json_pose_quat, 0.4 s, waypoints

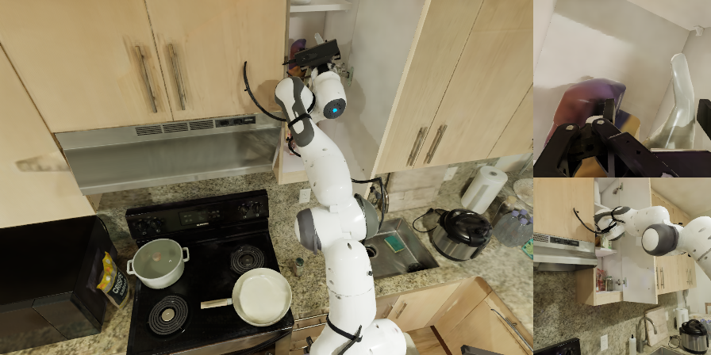R 829 -125 1139, 96 -15 23, -22 -91 34, 76. Camera -218 289 1463, 74 -16 -65, -21 -98 0
{"arm": {"position": [0.829, -0.125, 1.139], "rotation": [0.198, 0.619, 0.065, 0.757], "gripper": 0.076}}

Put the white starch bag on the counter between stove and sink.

{"arm": {"position": [0.832, -0.129, 1.136], "rotation": [0.192, 0.621, 0.062, 0.757], "gripper": 0.017}}
